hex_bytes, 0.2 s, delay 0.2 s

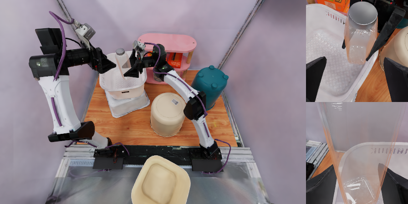R -157 471 478, -96 -9 -25, -25 2 97, 60. L -210 373 445, 71 31 63, 68 -4 -73, 84. Camera 859, -1 86 51, 100 2 0

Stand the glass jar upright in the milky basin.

800800800800800800C618008047F88017FB808002
